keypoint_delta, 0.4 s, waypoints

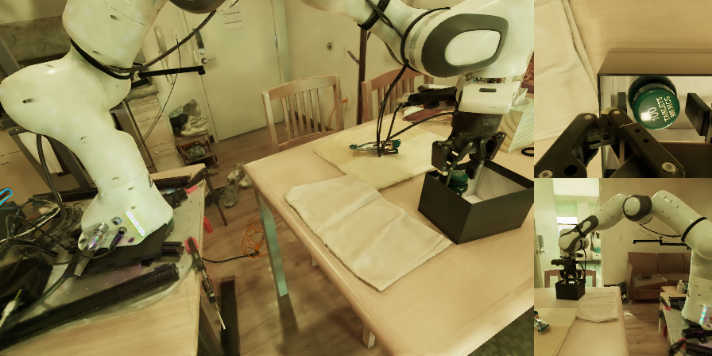R 363 359 472, -2 100 0, 98 2 20, 58. Camera 462, -8 54 84, 99 14 0

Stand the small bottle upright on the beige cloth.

R496500500542502508464499492
